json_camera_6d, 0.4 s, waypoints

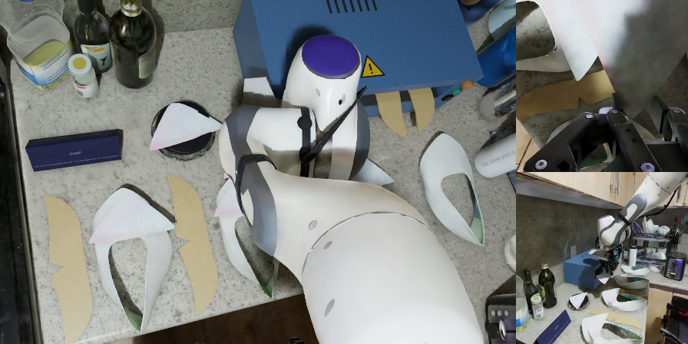R 67 -32 885, -6 31 95, 7 -95 31, 32. Camera 953, 22 -27 -94
{"arm": {"position": [0.067, -0.032, 0.885], "rotation": [-0.996, -0.086, -0.035, 0.071, -0.947, 0.313], "gripper": 0.032}}

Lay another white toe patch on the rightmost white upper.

{"arm": {"position": [0.237, -0.043, 0.928], "rotation": [-0.993, -0.121, 0.003, 0.117, -0.951, 0.287], "gripper": 0.000}}
